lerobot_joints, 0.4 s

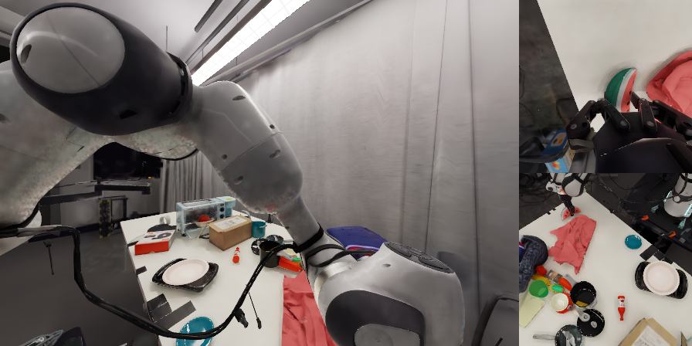R joints -31 42 -11 -102 13 144 -39, 487 -428 17, 0 0 -100, 17 99 0, 55. Camera 182 -409 480, 72 69 -3, 69 -72 2
{"j1.pos": -31.3, "j2.pos": 42.5, "j3.pos": -10.5, "j4.pos": -102.2, "j5.pos": 12.6, "j6.pos": 144.1, "j7.pos": -39.4, "grip.pos": 62}

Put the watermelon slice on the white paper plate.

{"j1.pos": -31.0, "j2.pos": 40.9, "j3.pos": -10.9, "j4.pos": -102.8, "j5.pos": 12.3, "j6.pos": 143.1, "j7.pos": -39.2, "grip.pos": 17}
